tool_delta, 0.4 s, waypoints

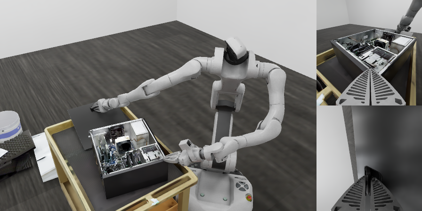R -500 1253 1804, -67 51 54, 25 84 -48, 11. L 38 1150 1143, -79 50 35, 40 0 92, 0. Base. Head -53 44. Camera 1347, 0 56 83, 100 0 0

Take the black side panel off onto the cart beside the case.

R505500502502500499489 L497500500500499499500 B500500500
